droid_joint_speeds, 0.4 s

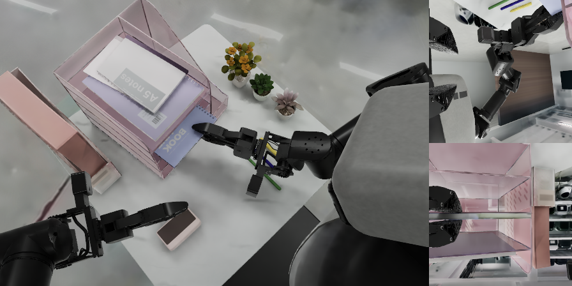R joints 146 -139 -89 -108 37 45 -29, 469 -13 154, 87 49 0, 0 0 100, 9. L joints 86 122 59 -86 97 51 -82, 303 157 276, -40 -91 -6, -14 0 99, 47. Camera 153 204 970, 29 -26 -92, -67 -74 0

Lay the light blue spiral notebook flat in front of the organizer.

[0.13, 0.17, 0.12, -0.36, 0.18, 0.24, 0.01, 1.00, 0.00, 0.00, 0.00, 0.00, 0.00, 0.00, 0.00, 0.51]
